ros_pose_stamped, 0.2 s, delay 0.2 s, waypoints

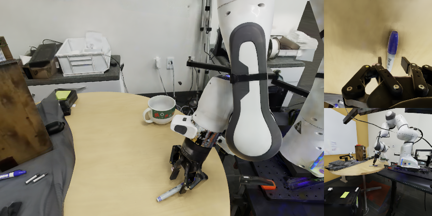R 410 101 34, 32 18 -93, -50 87 0, 50. Camera 452 472 568, 2 -82 -57, -100 -2 0
pose: {position: {x: 0.4103, y: 0.1010, z: 0.0340}, orientation: {x: -0.253, y: 0.949, z: 0.047, w: 0.180}}
gripper: {position: 0.0495}

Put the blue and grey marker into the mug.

pose: {position: {x: 0.4125, y: 0.1032, z: 0.0178}, orientation: {x: -0.259, y: 0.948, z: 0.050, w: 0.178}}
gripper: {position: 0.0496}
